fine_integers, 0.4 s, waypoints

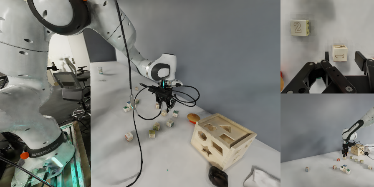R 607 -139 51, -2 0 -100, -11 99 0, 55. Camera 163 -496 450, 52 73 -45, 81 -59 -4
60685,-13937,5105,1644,-31177,15,5469

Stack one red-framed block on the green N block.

61232,-13977,2828,1630,-31310,58,5466
